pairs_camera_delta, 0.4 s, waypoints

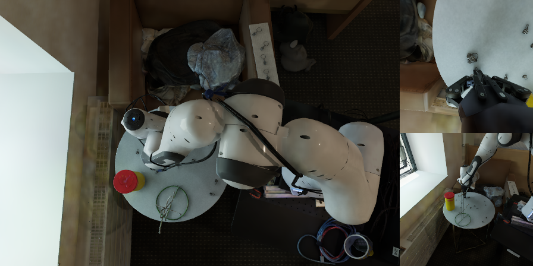R -203 12 1089, -1 15 99, 20 97 -15, 12. Camera 1011, 0 -15 -99

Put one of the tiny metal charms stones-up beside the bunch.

position x=+2 y=-1 z=-2 rotation rx=+0.0 ry=+0.5 rz=+0.0 grip=+13
